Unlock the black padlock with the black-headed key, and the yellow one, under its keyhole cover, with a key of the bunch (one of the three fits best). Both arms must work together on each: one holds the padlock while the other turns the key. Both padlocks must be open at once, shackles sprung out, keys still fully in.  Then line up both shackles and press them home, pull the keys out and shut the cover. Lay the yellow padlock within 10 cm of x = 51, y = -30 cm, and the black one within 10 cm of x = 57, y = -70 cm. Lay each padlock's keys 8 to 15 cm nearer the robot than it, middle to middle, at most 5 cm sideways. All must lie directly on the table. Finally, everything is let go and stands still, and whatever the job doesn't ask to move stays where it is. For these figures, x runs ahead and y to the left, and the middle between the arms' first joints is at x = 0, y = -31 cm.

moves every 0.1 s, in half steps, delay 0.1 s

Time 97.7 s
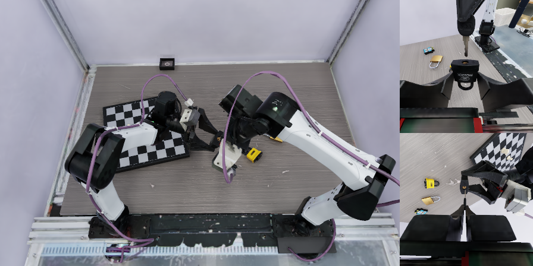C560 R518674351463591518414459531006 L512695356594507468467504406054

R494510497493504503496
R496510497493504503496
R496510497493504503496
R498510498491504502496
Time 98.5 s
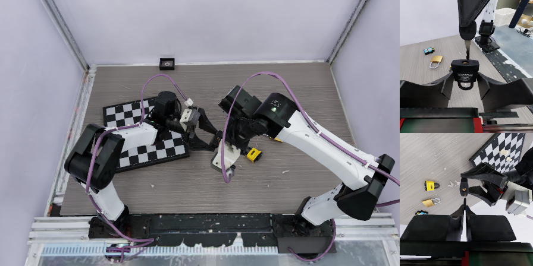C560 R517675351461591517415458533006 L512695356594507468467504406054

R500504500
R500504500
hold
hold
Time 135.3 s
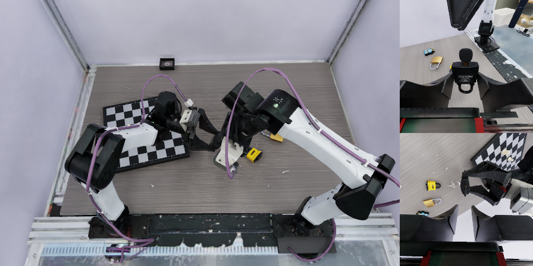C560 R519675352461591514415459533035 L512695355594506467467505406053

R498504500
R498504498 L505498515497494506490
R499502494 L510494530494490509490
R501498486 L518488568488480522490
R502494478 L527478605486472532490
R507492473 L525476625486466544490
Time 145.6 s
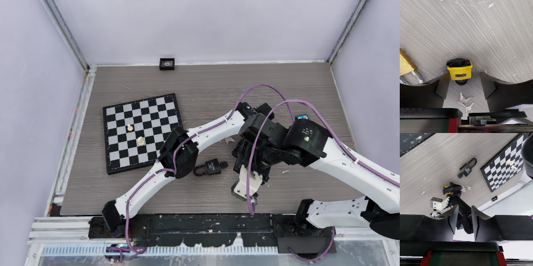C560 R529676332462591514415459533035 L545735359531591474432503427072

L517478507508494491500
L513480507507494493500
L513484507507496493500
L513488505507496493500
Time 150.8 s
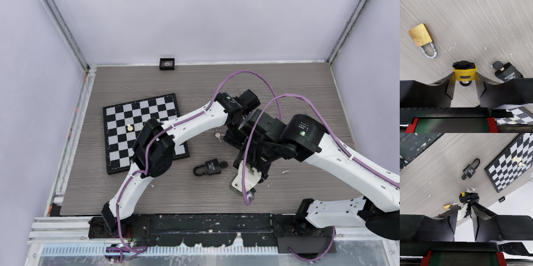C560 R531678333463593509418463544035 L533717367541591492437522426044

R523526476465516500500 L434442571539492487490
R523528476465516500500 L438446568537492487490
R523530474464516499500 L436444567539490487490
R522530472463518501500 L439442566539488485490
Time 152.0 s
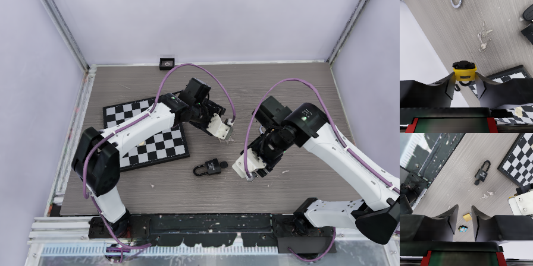C560 R538684332457590488437480575035 L505697384555576535457561434044

R516514470457524514500 L468424539544472470490
R513510472458524516500 L478428532541470465490
R511508474458524518500 L485434526540468463490
R511508476460524519500 L492438519538466460490
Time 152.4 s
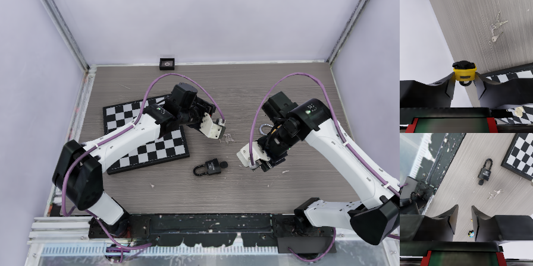C560 R541686332451586484448486584035 L500690385558564550469574440044

R510504480459524521500 L505444507536464458490
R508502481461524521500 L516444499535464456490
R507500483463524524500 L529446489533464453490
R507498485465522526500 L529448485532462451490
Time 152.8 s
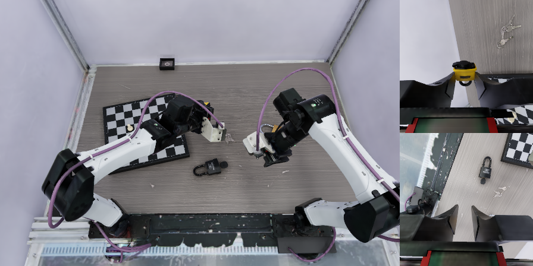C560 R543687334443580481462494592035 L501688383559550563486583447044

R506498489467522526500 L532454480530458447490
R505496493468522529500 L533458474529456444490
R505494497470522529500 L539464467525454442490
R504492499472522529500 L541476465523454441490
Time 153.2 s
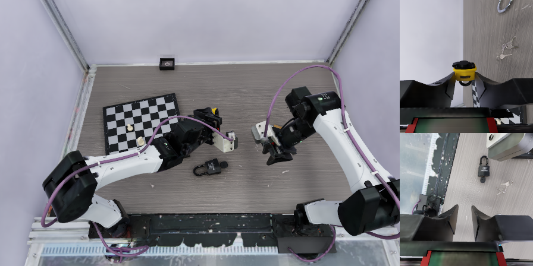C560 R546687337434573482475502597035 L508686375559534574506589455044

R497490493477514524500 L524488482517460452490
R497490493479514525500 L520504479513460456490
R497488495481514525500 L519506475511460455490
R501488496481516525500 L519504475510462457490
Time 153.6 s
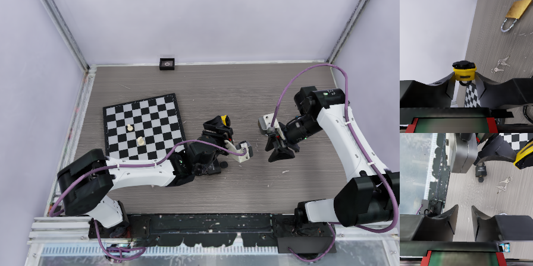C560 R548687339427567483484507598035 L516687368554519582525589462044

R500490498481516525500 L529514463508466457490
R500488500481516525500 L530514461507466454490
R500488500481516525500 L527510464505464454490
R501488504481518525500 L534512460503466452490
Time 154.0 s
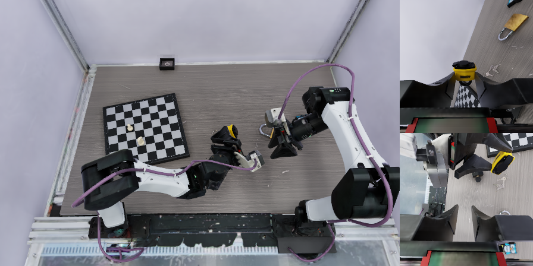C560 R551688342422562487491510599035 L523692361548511587538587468044

R501486506483518525500 L538508458504464448490
R501484506483518525500 L539510456504464448490
R493486507485518526500 L533520455501466451490
R487488504487516524500 L522522459498470457490
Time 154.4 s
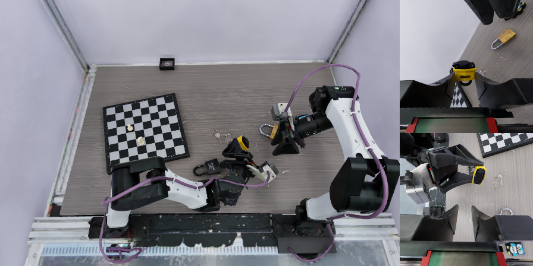C560 R553688346418557490499515599035 L532696353541503591553580474044

R483490503488514522500 L512520468497472461490
R486490499488512520500 L501512482498476467490
R476496497488510518500 L498510489497480473490
R470500496489510516500 L493510495497484481490
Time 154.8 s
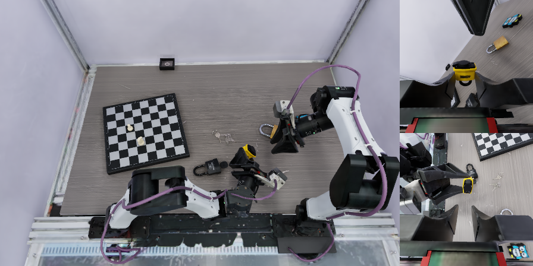C560 R552688347416553492501516599035 L536699347533498594565573479044

R465502493491508515500 L495510495497488483490
R465500493493508513500 L499512494498490487490
R467494492495506513500 L501516492498492489490
R471490492495506513500 L501516494498494491490
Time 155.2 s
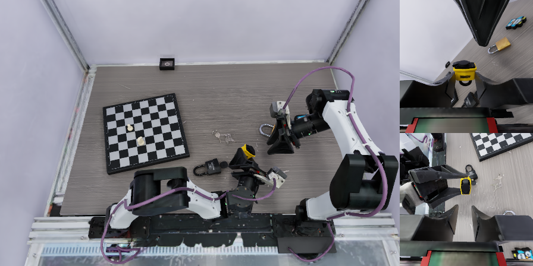C560 R549691348415552494504519598035 L535698347529497596569570481044

R471490490495506513500 L499514494500494492490
R470492488495504513500 L499514496499494494490
R472492487495504513500 L499514496499494494490
R478488490495504513500 L499514496
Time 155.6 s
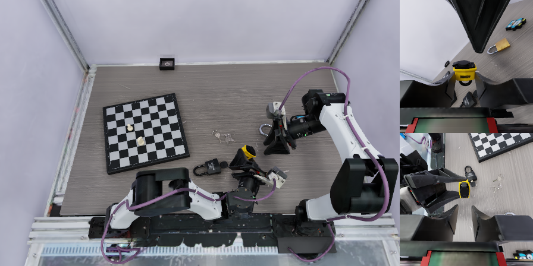C560 R547692348415552494505519598035 L535699347528496596571568482044

R482486488495504513500 L498506498
R484484487495502513500
R485484485495502513500
R487484485495500513500
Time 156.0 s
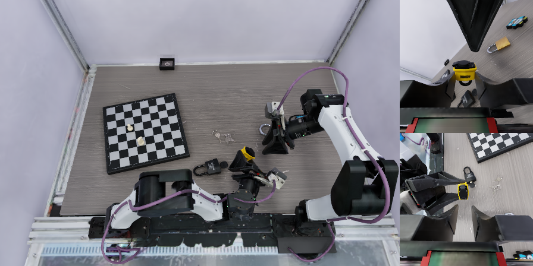C560 R546692348415552496506519598035 L535700346526496596572567483044

R487484483495500513500
R488486486496500511500
R490490486494500509500
R494494491497500506500
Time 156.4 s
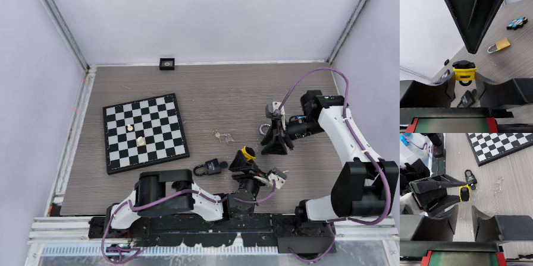C560 R545691347412548495506520598035 L535700346526496596573567483044

R497498493
hold
hold
hold
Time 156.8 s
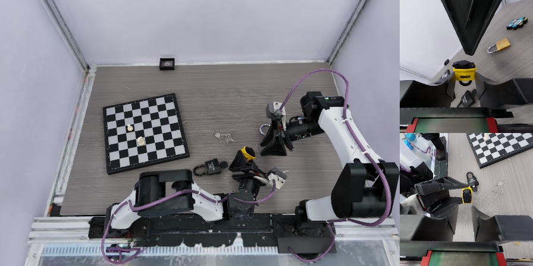C560 R544690346411546495505521598035 L535700346526496596573567483044

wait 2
R497504504
R493508505
R486514508
R484518511501500496500
R487514514
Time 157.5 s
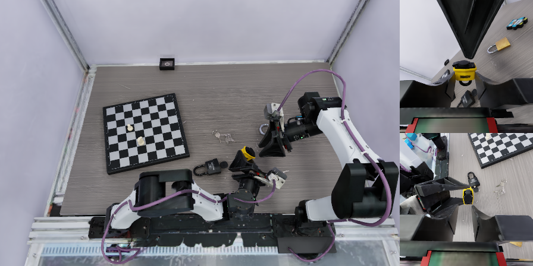C560 R542692345412546493504522597035 L535700346526496596572567483044

R493510517
R497508516
R495510513
R494510509
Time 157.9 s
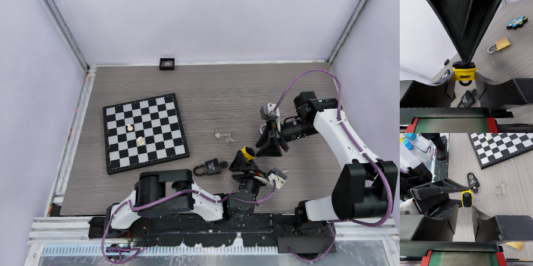C560 R541692346412546493504522597035 L535700346526496596572567483044

R492510509
R494508511
R494510511
R494510511
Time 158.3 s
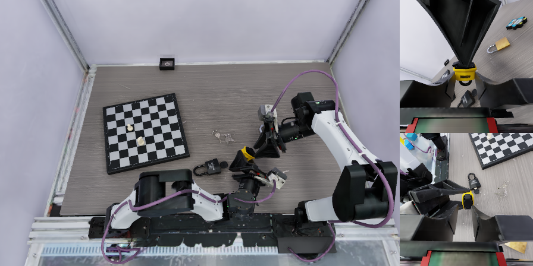C560 R539693346412546492503523597035 L535700346526496596572567483044

R492510511
R491508513
R494508511
R494508511
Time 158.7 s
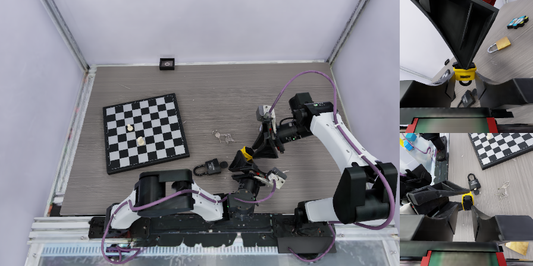C560 R538694346412546493504523597035 L535700346525496597572567484044

R496508509 L504500499
R498508510 L504500501
R498508510505500497466 L506498499
R498508510505500497466 L506500499
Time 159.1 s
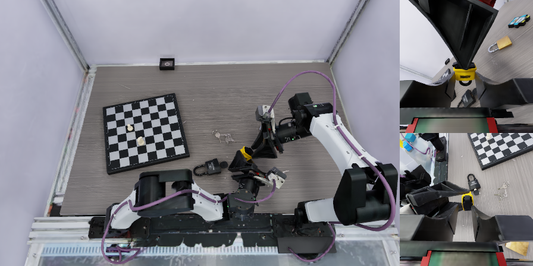C560 R538694346412546494505522597029 L534700346525496597572568484044

R499506504500500498478 L504498499
L502498500
hold
hold
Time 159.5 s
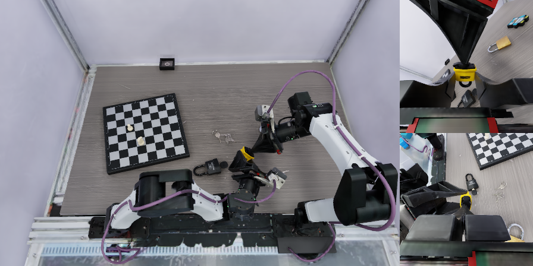C560 R538694347412547494505521598000 L535701346525496597572568484044

hold
hold
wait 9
R500500500500500500536
R500500500500500500536
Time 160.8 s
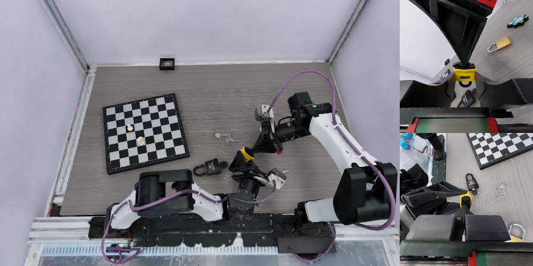C560 R538695347412547494505521598003 L535701346526496597571568483044

R500500500500500500530
L496500501
R503494505 L485504503498490502490
R503494505 L483506503497488504490
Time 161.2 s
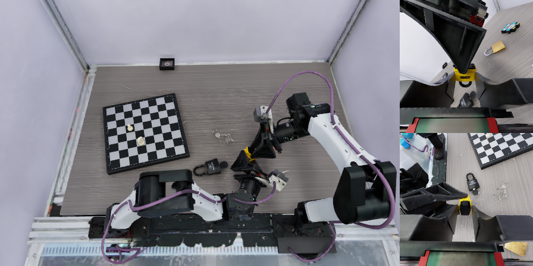C560 R537696347412547493504522597036 L537700346531495595572567480044

R503494505 L483506503497488504490
R501494504 L485504503497490504490
R501494504 L489504502497492504490
R501494504 L494502501
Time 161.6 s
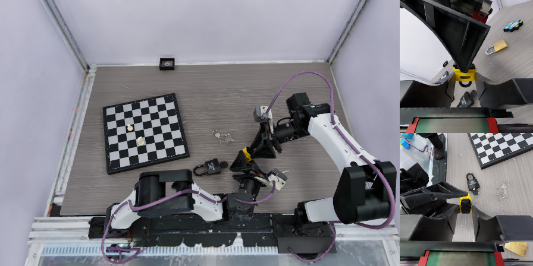C560 R537696347412547493504523597036 L536701346527496596572567482044

R501494504
R499496504500496502500
R497496504498494502500 L502494500
R497498506495492503500 L502494500
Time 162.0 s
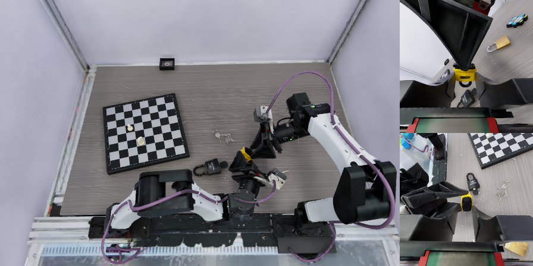C560 R537696346412547492504523597036 L535701346526497597571568483044

R497498507495492503500 L502494500
R497498506497494504500 L502494500
R497494506499496504500 L502494498
R497492506 L502494498
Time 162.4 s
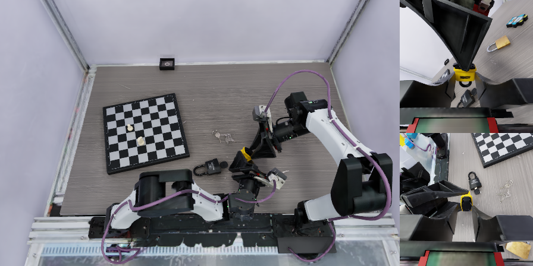C560 R537696346413548488502526596036 L535701346526497597571568483044

R497492507 L502494500
R497494507 L502494500
R497496506 L502494500
R497498504 L502496500
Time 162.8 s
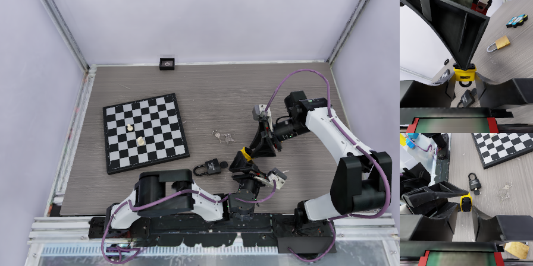C560 R537696347412547488500526597036 L535701346526497597572568483044

L500496500
L500496500
hold
hold
